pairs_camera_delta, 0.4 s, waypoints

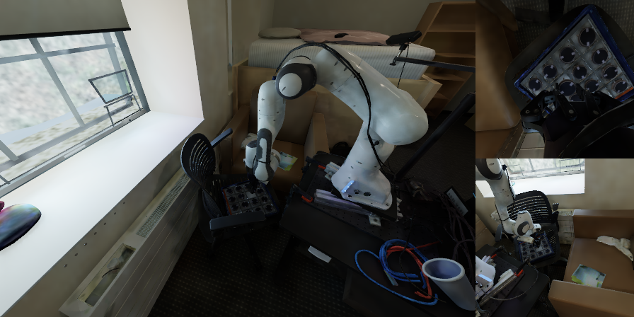R 98 192 1046, 6 77 63, -45 58 -67, 45. Camera 618, 0 -76 -65

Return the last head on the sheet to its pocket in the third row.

position x=-9 y=+23 z=+28 rotation rx=+0.9 ry=+0.2 rz=+1.4 grip=-19
